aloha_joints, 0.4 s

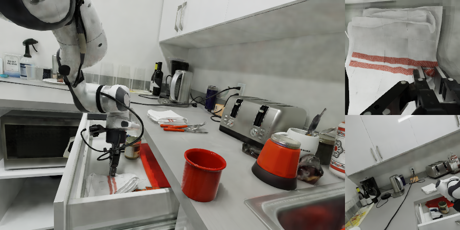R joints -6 63 12 -75 -29 110 65, 610 -31 -160, -39 -28 -88, 62 62 -47, 19. Camera 124 -399 250, 91 32 -24, 37 -92 16
[-0.110, 1.092, 0.211, -1.317, -0.500, 1.926, 1.137, 0.21]

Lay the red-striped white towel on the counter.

[-0.205, 0.877, 0.235, -1.618, -0.495, 2.131, 1.139, 0.00]
